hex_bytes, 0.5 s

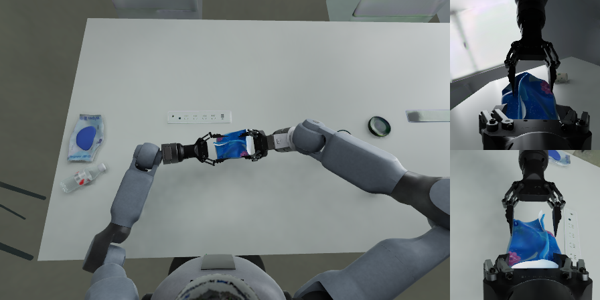R 84 911 343, -60 78 18, -15 -34 93, 71. L 36 920 343, 98 9 16, 12 33 -94, 81. Camera 1090, 2 94 34, 100 -3 0

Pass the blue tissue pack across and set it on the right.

7557767467647FA8B061A7D76E13387CF62D74F382
